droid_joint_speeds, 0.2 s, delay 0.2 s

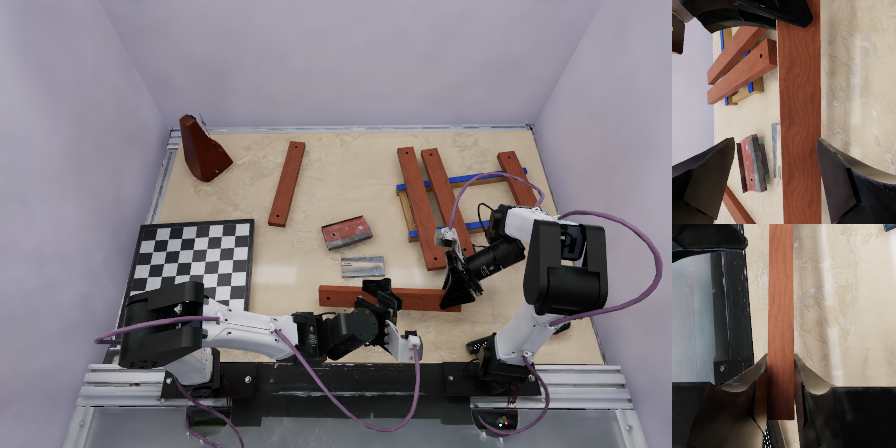R joints -8 99 50 -76 -52 -90, 160 -215 80, -25 83 -50, 80 -11 -59, 20. L joints -83 90 40 22 -25 47, 145 -86 124, 52 -74 -43, -62 2 -78, 77. Camera -159 -1 963, 51 2 -86, 0 -100 -3

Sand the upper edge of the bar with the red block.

[-0.06, -0.80, -0.54, 0.63, -0.04, -0.30, 1.00, 1.15, 0.19, 0.26, 0.15, 1.31, -0.37, 0.00]
